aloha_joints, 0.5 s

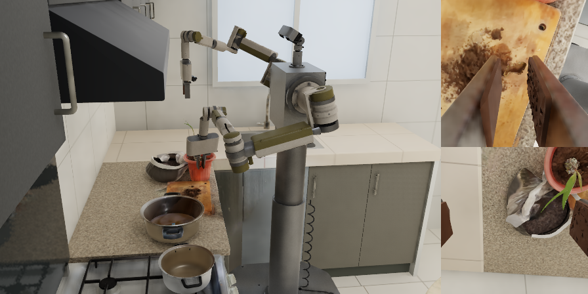R joints 23 41 -94 -73 -106 42, 476 -399 420, 0 -1 -100, -9 100 -1, 84. L joints 15 90 -85 -72 72 -13, 424 -73 143, 7 -28 -96, -96 -29 2, 18. Camera 511 1776 912, -9 -93 -34, -100 10 0
[0.258, 1.567, -1.492, -1.265, 1.259, -0.219, 0.21, 0.404, 0.710, -1.643, -1.281, -1.855, 0.739, 1.00]

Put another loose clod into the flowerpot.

[0.255, 1.826, -1.232, -1.253, 1.141, -0.149, 0.00, 0.404, 0.710, -1.643, -1.281, -1.855, 0.739, 1.00]
